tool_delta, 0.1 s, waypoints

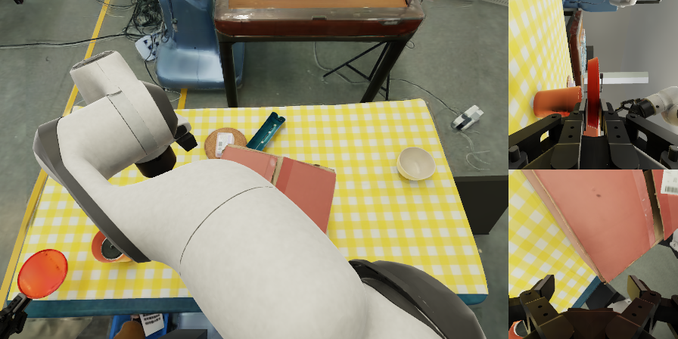R -174 598 192, 20 91 -36, 63 -40 -67, 85. L -566 722 -28, 49 0 87, 0 -100 0, 14. Camera 876, -1 91 40, 100 1 0

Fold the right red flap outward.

R563513505490506486501 L494500518500500500486
